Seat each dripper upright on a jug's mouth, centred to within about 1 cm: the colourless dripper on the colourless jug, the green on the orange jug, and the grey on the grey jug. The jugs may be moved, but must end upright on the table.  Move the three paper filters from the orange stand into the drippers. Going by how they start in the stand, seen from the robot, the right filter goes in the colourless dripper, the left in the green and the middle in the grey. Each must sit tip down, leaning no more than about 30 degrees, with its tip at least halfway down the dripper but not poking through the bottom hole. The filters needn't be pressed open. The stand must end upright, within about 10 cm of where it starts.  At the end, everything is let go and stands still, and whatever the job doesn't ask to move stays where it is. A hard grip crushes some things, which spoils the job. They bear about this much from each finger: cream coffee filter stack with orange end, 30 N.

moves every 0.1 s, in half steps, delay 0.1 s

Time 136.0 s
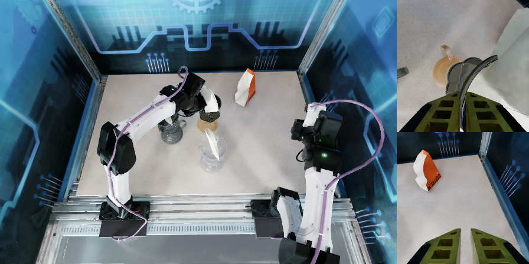C560 R592668354518556580598499479010 L501688393531585543586456524005

L491544508493502504495
L489542506493502504495
L489544506491502505495
L488544505491502505495
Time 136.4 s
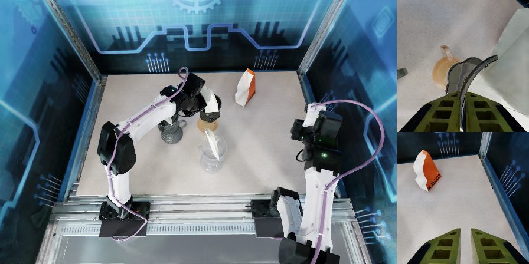C560 R592668354518556580598499479010 L501689393532584543586455524005

L491540502491502505495
L496528498494504502495
L502510496
L503498497
